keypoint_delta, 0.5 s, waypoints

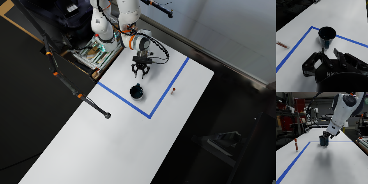R 13 1204 485, -13 70 -70, -98 0 18, 48. Camera 1310, 0 96 29, 100 0 0

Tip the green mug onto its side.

R493544453493501502502501503
